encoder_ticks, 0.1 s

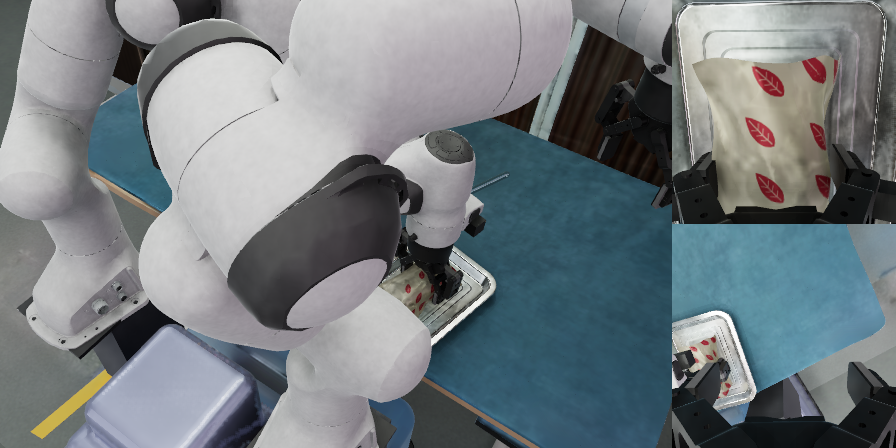R joints -5 -31 -22 -130 -12 101 -38, 338 -469 399, 0 -1 -100, -49 -87 0, 85. L joints -45 29 -12 -121 11 148 -97, 302 -240 32, 0 0 -100, -24 -97 0, 67. Camera -306 -473 909, 55 38 -75, 57 -82 0
1990,1692,1797,567,1916,3192,1619,85,1534,2376,1906,671,2179,3736,940,67

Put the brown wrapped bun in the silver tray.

1990,1692,1797,567,1916,3192,1619,85,1537,2373,1905,671,2177,3734,944,85
